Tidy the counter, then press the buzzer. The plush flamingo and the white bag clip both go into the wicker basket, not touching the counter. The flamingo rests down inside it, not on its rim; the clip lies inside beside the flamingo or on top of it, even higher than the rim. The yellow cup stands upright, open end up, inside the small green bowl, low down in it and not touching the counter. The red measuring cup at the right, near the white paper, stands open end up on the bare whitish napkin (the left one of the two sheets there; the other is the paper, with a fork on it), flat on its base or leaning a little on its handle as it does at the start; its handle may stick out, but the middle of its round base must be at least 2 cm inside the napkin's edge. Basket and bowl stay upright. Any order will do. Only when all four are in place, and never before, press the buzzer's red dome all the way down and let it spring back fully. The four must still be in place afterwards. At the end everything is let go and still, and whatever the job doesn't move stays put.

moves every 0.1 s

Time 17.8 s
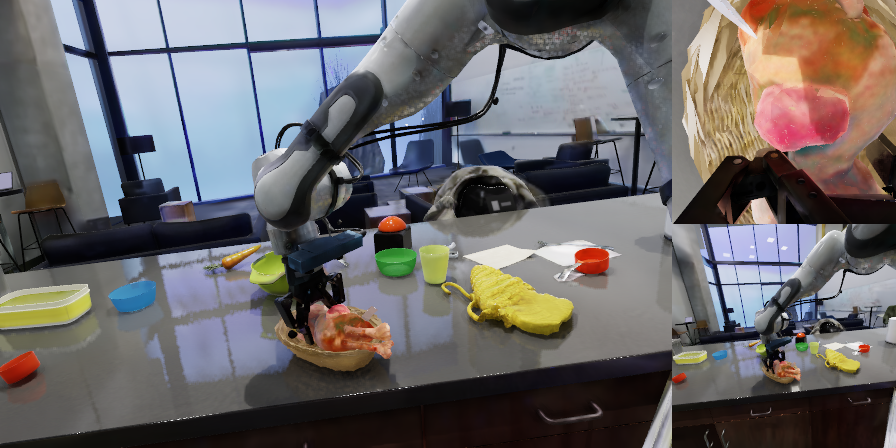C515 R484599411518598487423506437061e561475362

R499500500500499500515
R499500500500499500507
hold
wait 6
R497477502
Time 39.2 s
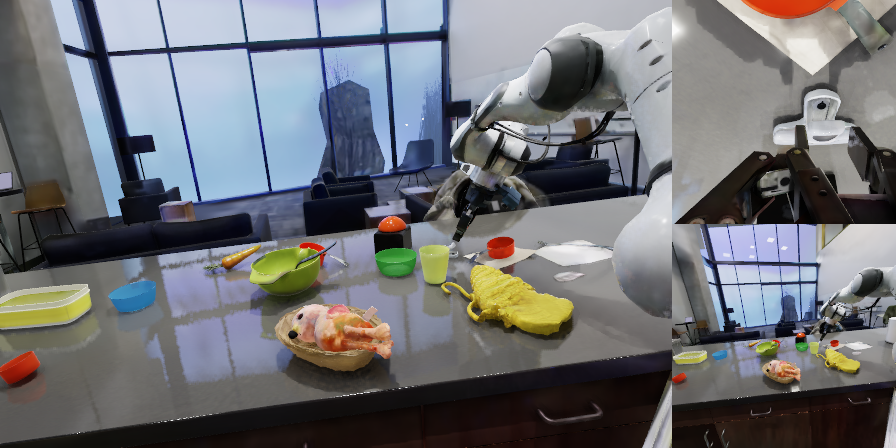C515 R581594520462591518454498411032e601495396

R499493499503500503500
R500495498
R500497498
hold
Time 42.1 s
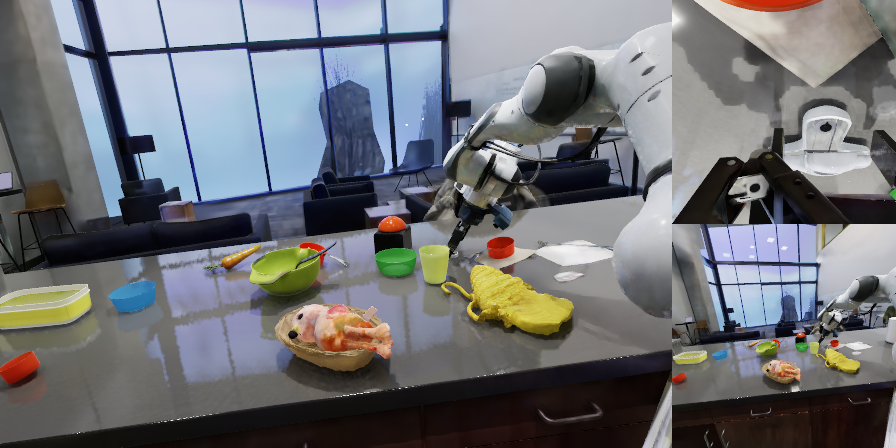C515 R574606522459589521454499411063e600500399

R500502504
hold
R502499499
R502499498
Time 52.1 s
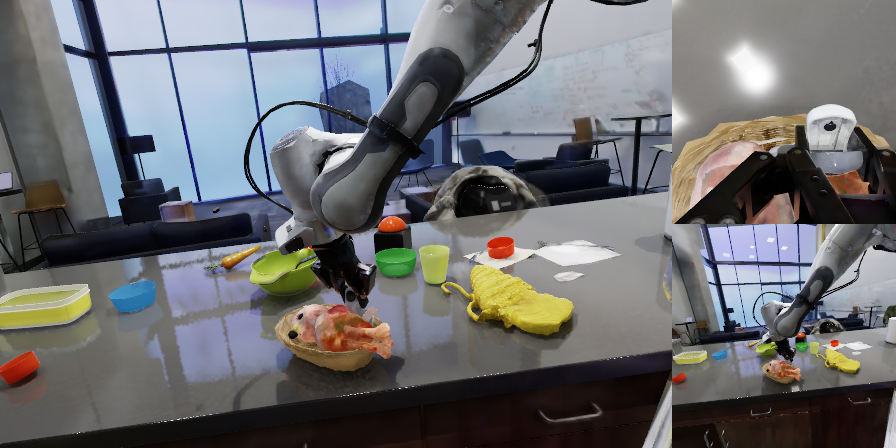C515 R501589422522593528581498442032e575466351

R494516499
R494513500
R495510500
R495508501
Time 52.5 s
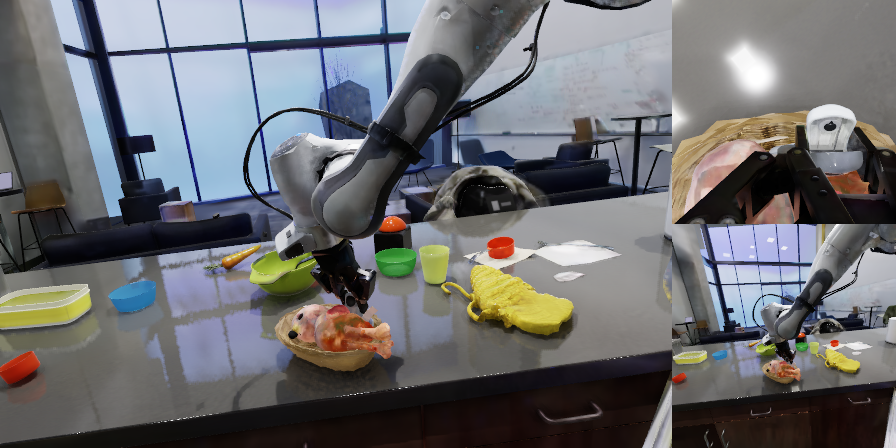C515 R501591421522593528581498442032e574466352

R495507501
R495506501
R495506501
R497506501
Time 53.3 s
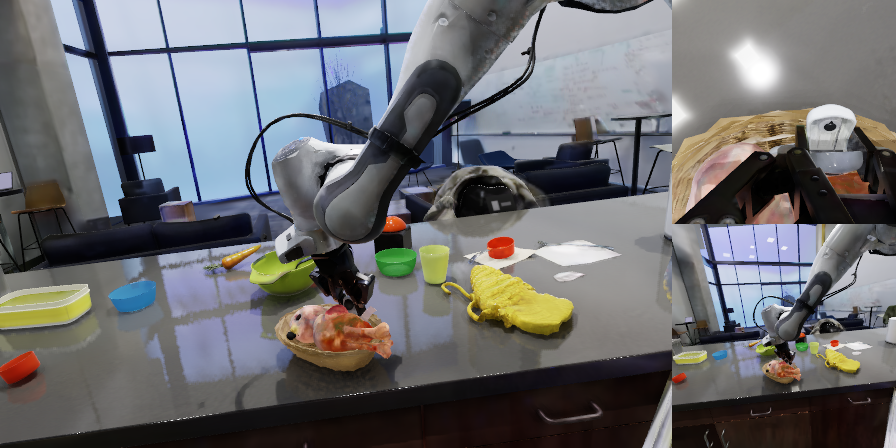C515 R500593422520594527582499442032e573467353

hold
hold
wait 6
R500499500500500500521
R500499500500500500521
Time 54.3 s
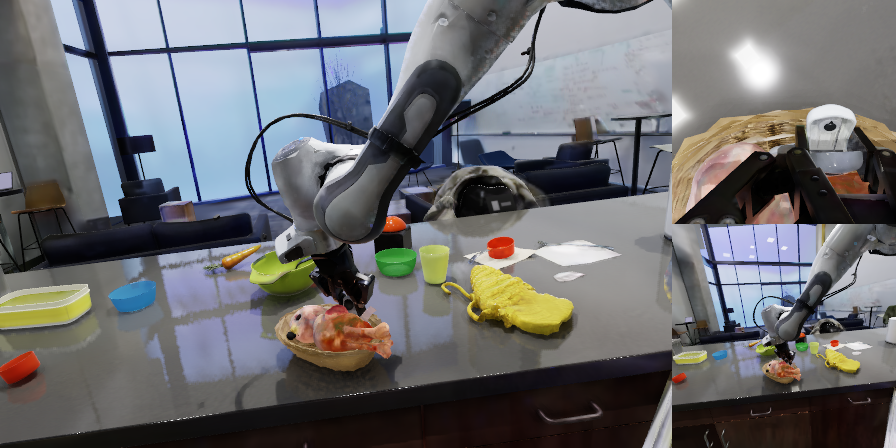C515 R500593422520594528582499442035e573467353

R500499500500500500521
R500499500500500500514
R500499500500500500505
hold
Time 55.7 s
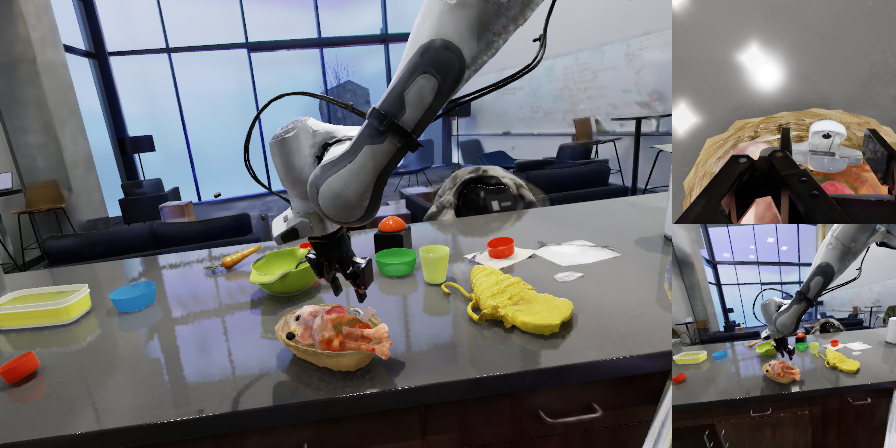C515 R499583423518594528578504437052e576465348

R525466518497518508500
R532480526496520508500
R535491530495521508500
R534497530494522508500
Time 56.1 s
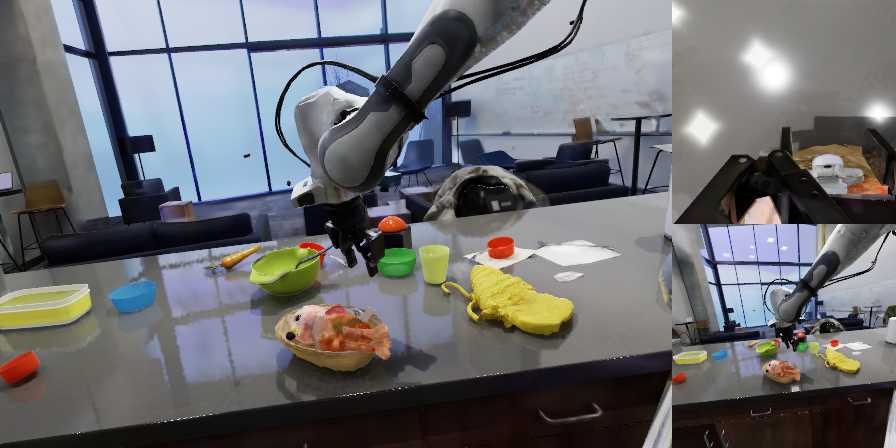C515 R508575431516596524564509423052e581463344

R531499530495522509500
R528498530495522510500
R526498531496523510500
R525499532496523510500
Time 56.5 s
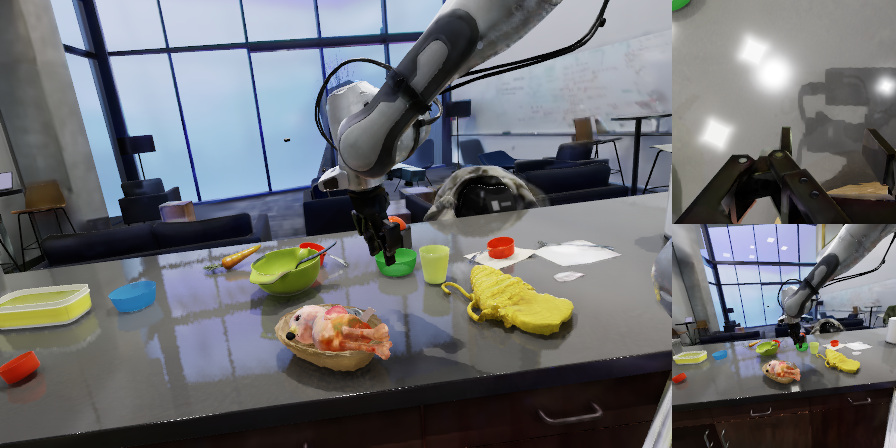C515 R519574441513597518544511411052e583463346

R524500533496523510500
R524501534495523510500
R523503536495523509500
R522504537494523509500
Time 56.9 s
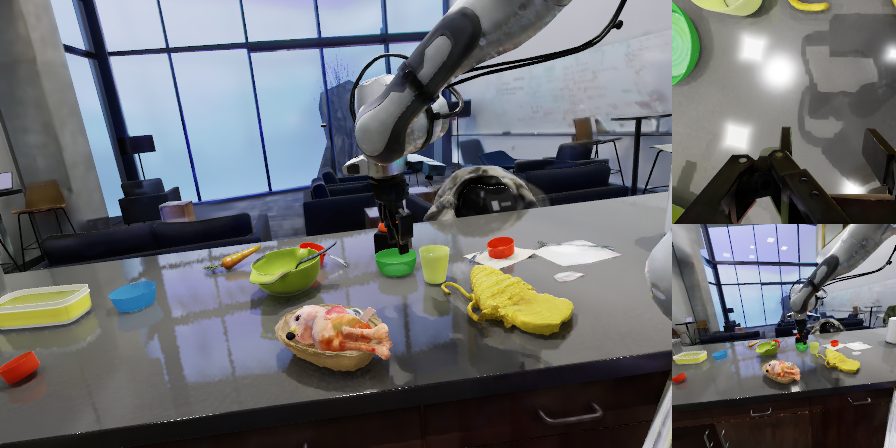C515 R529572451509599514522512403052e585463349

R522506538494523508500
R522506537493523508500
R523506537492523507500
R523505537492523507500
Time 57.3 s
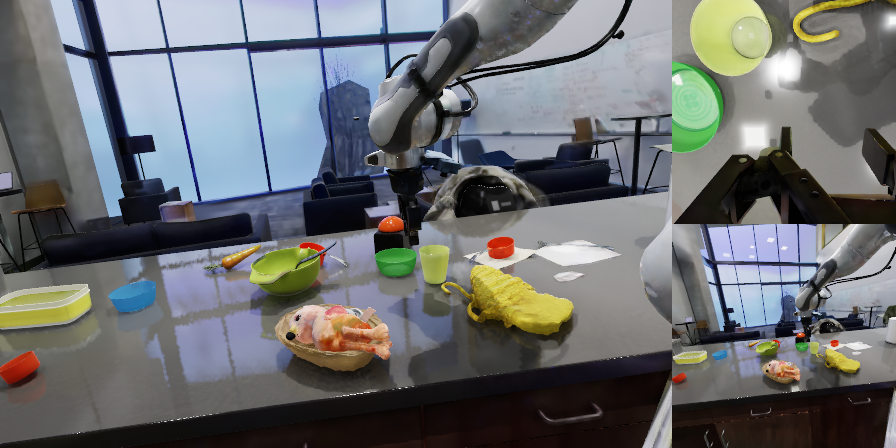C515 R538572461505599510498510400052e585465354

R523505537492523507500
R522506538491523507500
R522507538491523507500
R522508538491523507500
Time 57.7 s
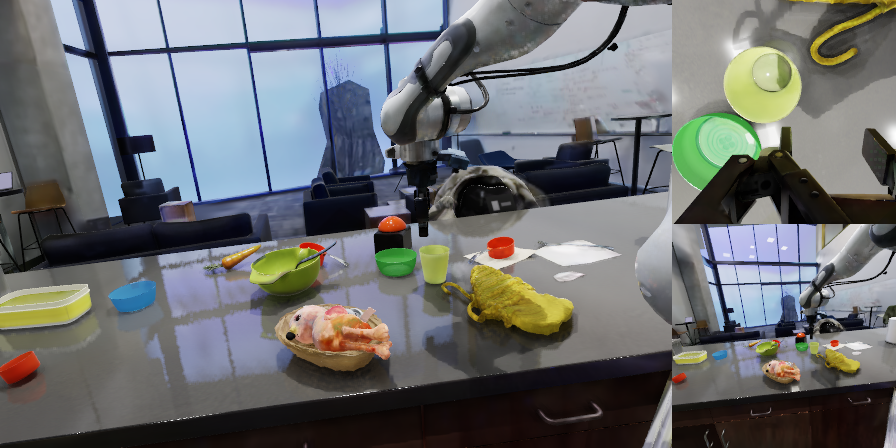C515 R548571472502600504475505403052e586467362

R522510539491523506500
R522511539491523506500
R513511529492517505500
R511513527492515505500
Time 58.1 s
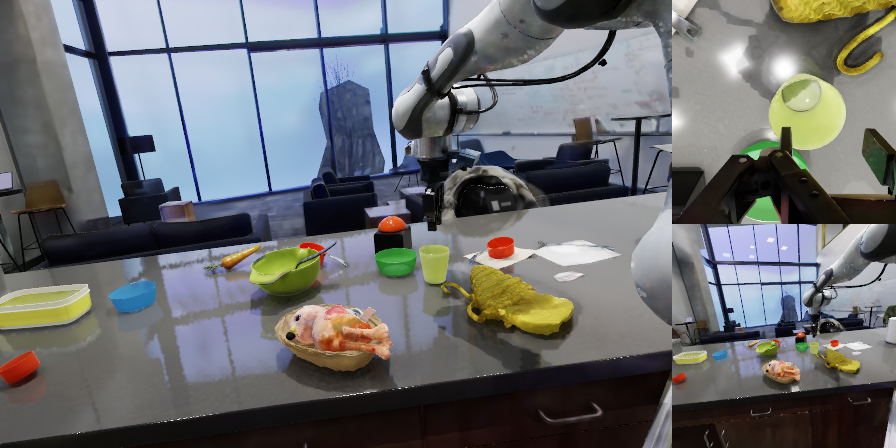C515 R556572481499600499456499410052e587471370

R508514524493514505500
R508514523493514505500
R506512518494511505500
R503515514494509504500
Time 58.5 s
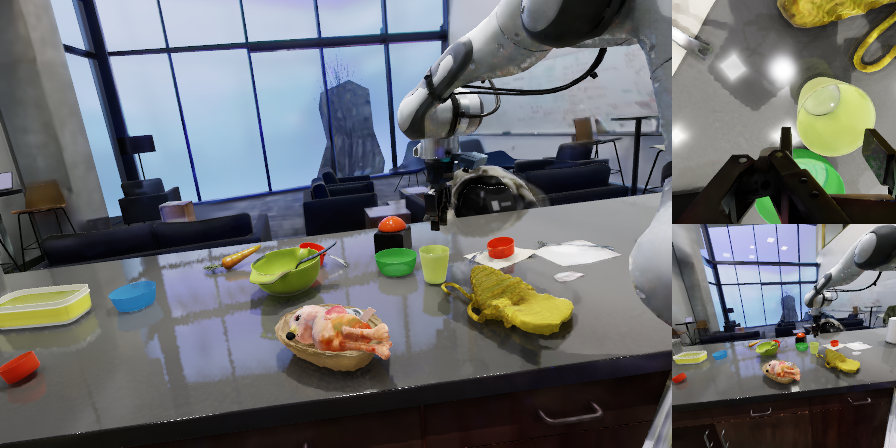C515 R560574487497600496445495416052e587475375

R500516511494508504500
R499517509495508504500
R498516508495507504500
R499516507495507504500
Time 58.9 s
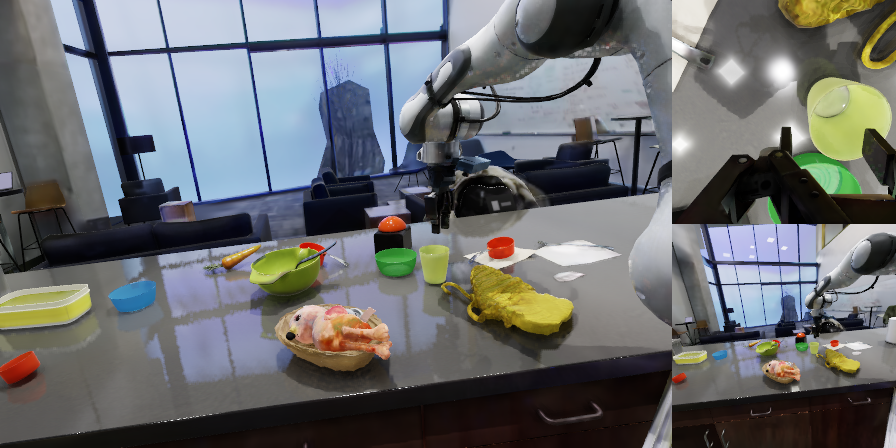C515 R561577489496600495440493421052e587477378

R499515507495506504500
R499515506495506504500
R499513506495506504500
R498511504496504504500
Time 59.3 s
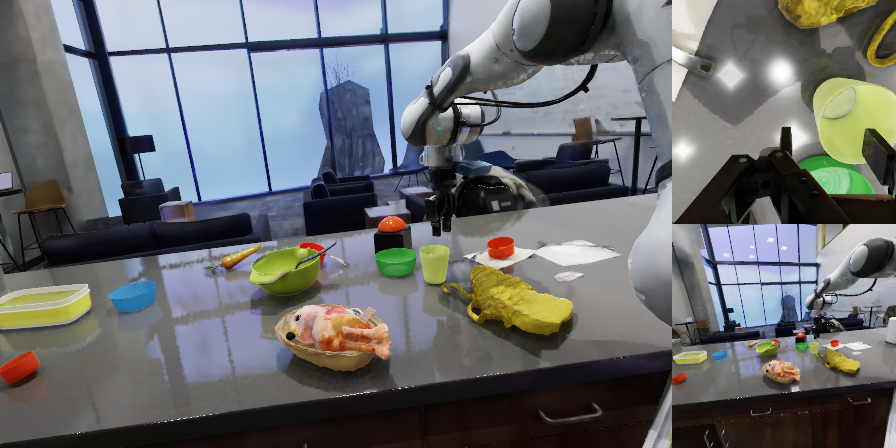C515 R562580490495600493436492424052e587479380

R497509503496503504500
R496507502497502503500
R496506502497501503500
R496506501497501503500
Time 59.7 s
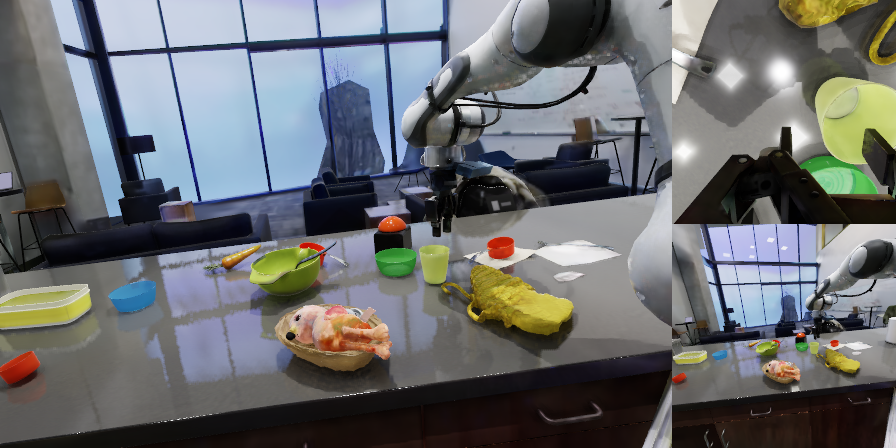C515 R562580490495600493435491424052e587479381

R496506501497501503500
R497506501497501503500
R498505502498500502500
R498503502
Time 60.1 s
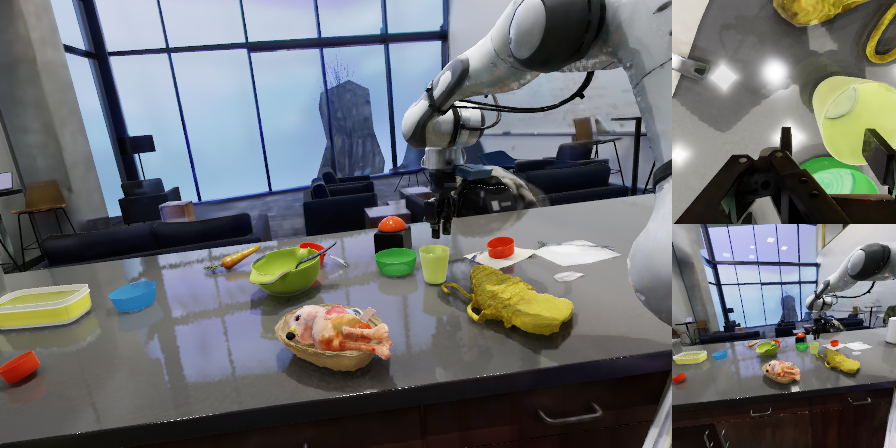C515 R562582490493599491434489426052e587481383

R498501501
R498499500
R499498499
R500498499
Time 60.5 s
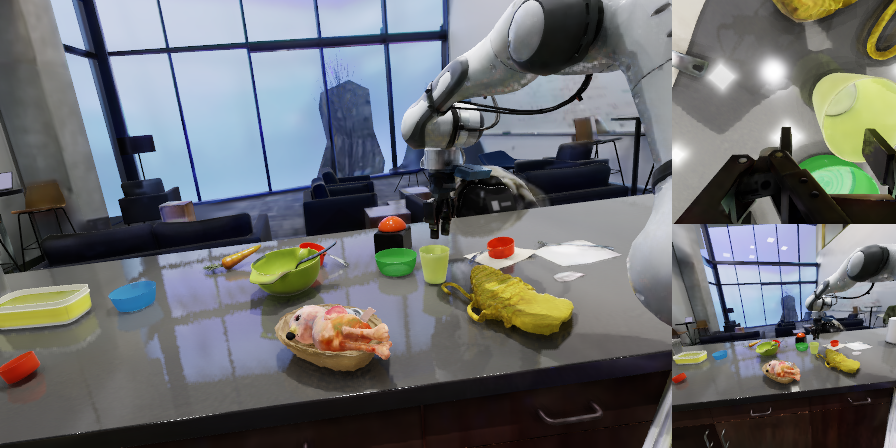C515 R561582491492599490434488426052e587481383

R501499498
R501499498
R501499498
R501499498
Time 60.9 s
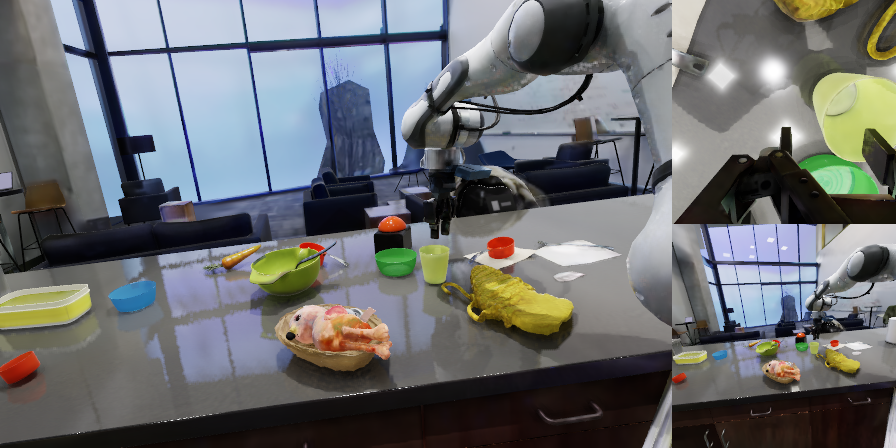C515 R561582491492599491435488425052e587481383

R501499498
R501500498
R500508497500500500488
R499515496500501500488
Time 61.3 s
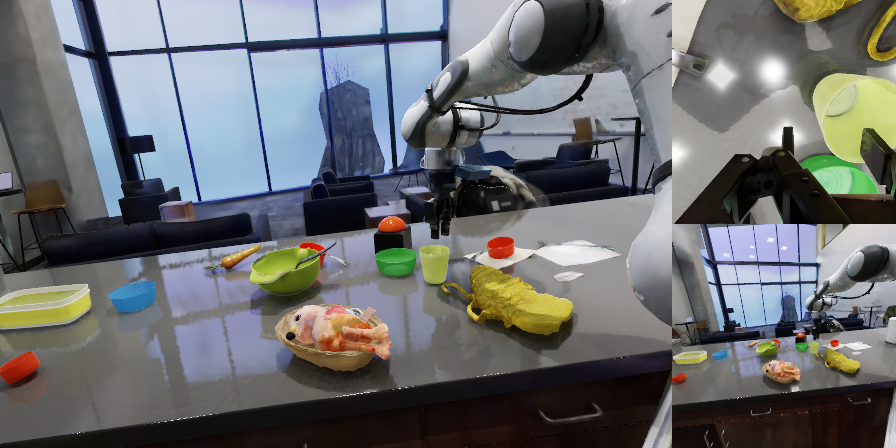C515 R561582491492599490435488425050e587481383

R499520496500501500491
R498522498
R498521500
R497519502
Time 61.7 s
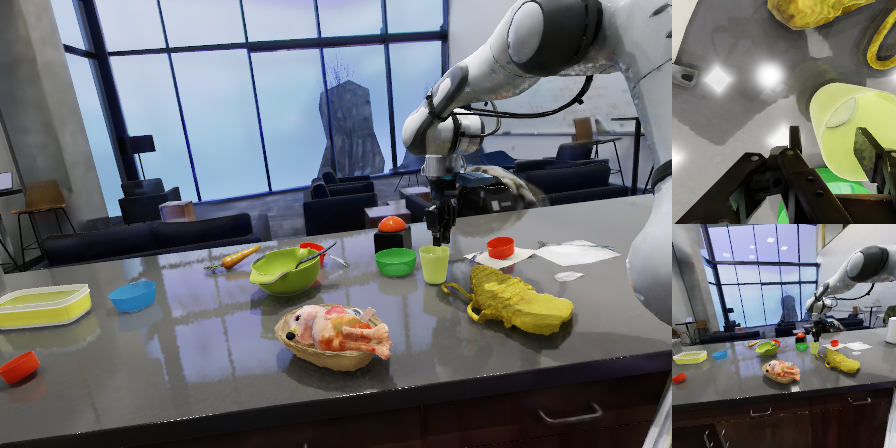C515 R561587489492599489435486425040e587482384

R497517502
R497515503
R497515503
R498514503
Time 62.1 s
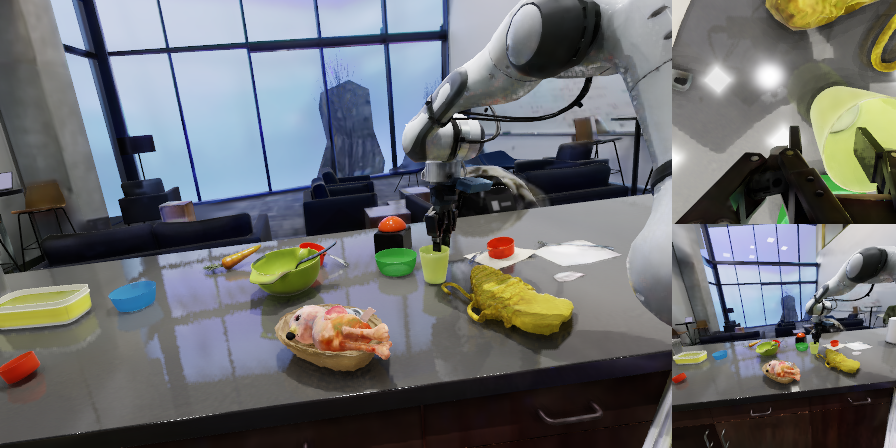C515 R561590488492599489435486425040e587482384

R498512503
R498509504
R498507504
R498506504
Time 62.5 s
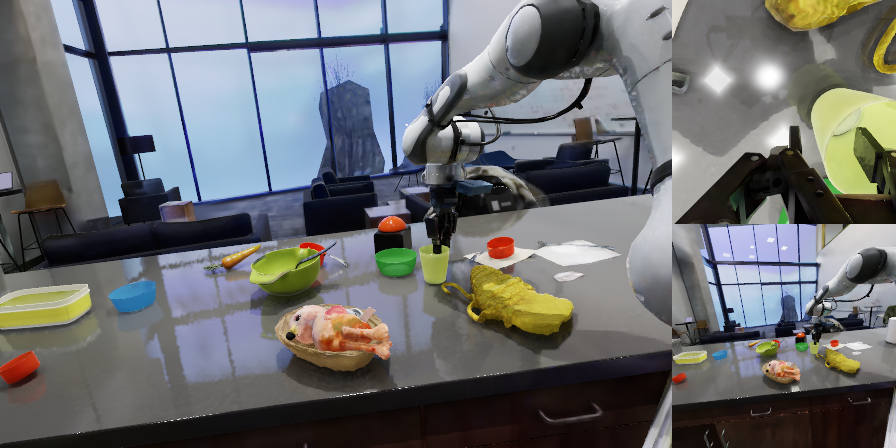C515 R561591488492599489435486425040e587483385

R498505504
R498505504
R498505503
R498504502
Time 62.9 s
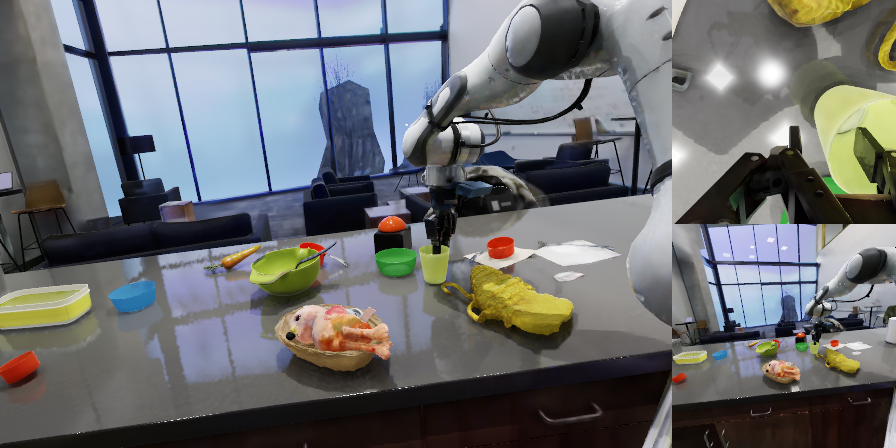C515 R561592489492599490435487425040e587483385

R499502501
hold
hold
hold
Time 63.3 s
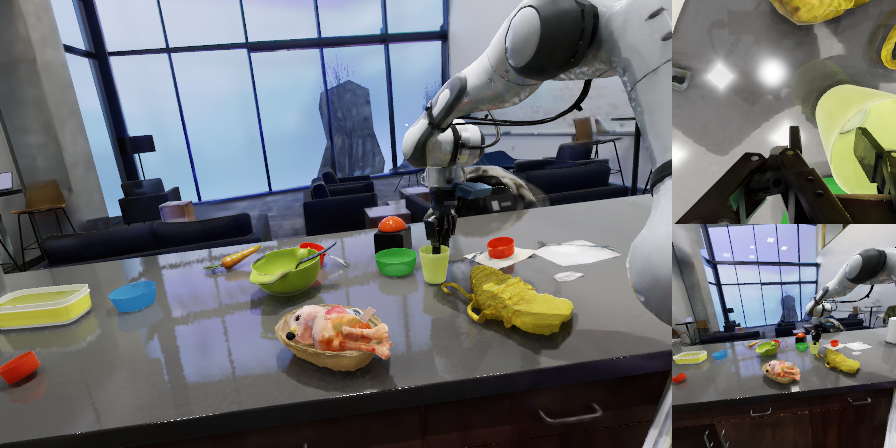C515 R560593489492599490435488425040e586483385

R499499500500500500460
R500499500500500500460
R500499500500500500462
R501499500500500500472
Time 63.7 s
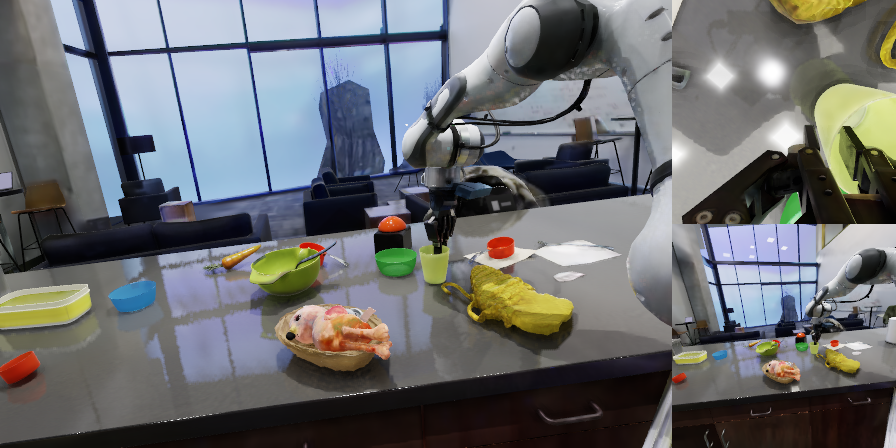C515 R560593489492599490435487425015e586483385

R501499500500500500481
R501499500500500500490
hold
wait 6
R500479500500503500496
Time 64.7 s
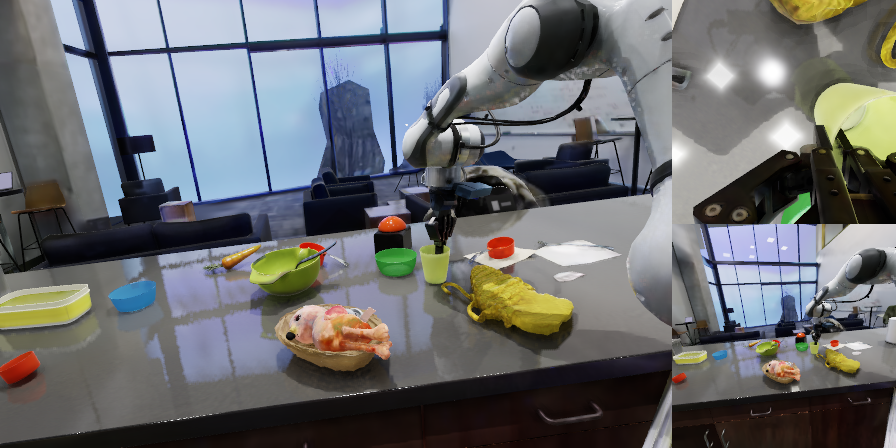C515 R560593489492599491434487426005e586483385

R499458501500505500496
R493440505500513500496
R487430509499519499496
R478440515499521499496
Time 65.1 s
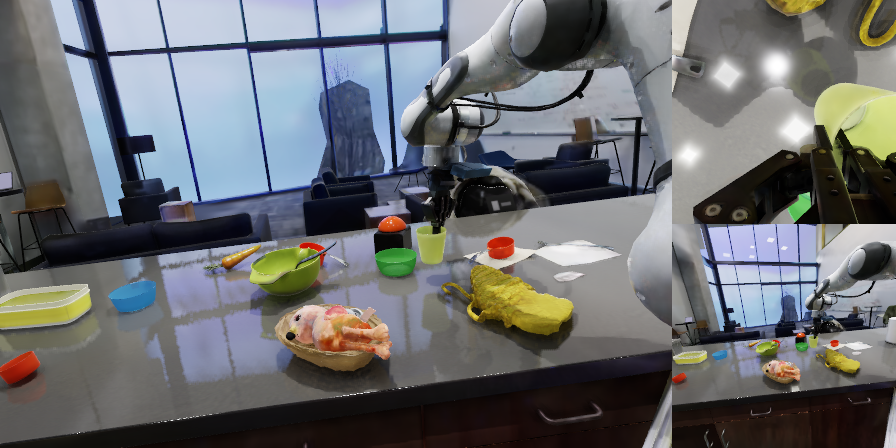C515 R559577492491599493427489433005e586480382

R471456521498521499496
R473475522498518500496
R471491527497517500496
R472502531497517500496
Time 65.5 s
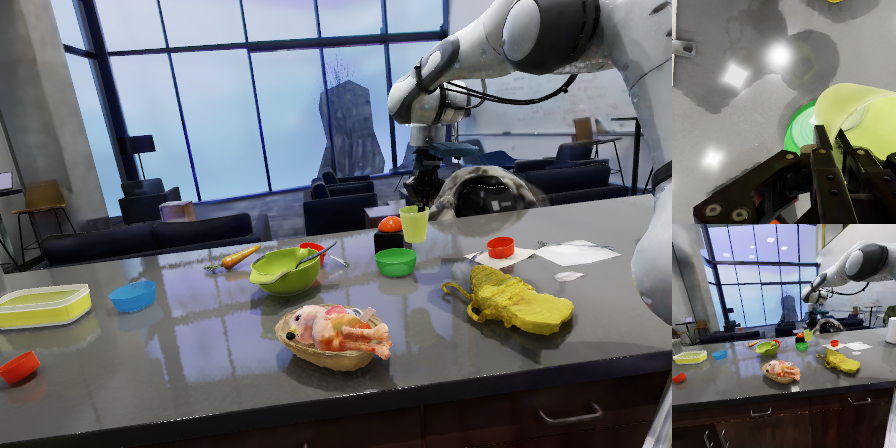C515 R551567496489599495418489444005e584481382

R473506532497516499496
R479507526497512499496
R485512521498511499496
R490515516498510499496
